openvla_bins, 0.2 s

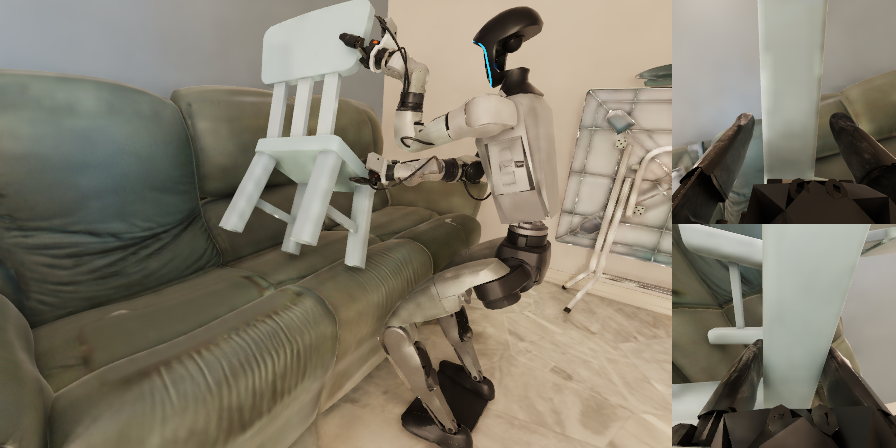R 55 -162 968, -89 -11 44, 20 -97 15, 46. L 42 -473 859, -68 -53 51, 54 12 84, 79. Camera 902, 1 -95 -31

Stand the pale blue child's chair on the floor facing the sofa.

128 128 128 128 128 128 0 127 129 129 126 129 128 122
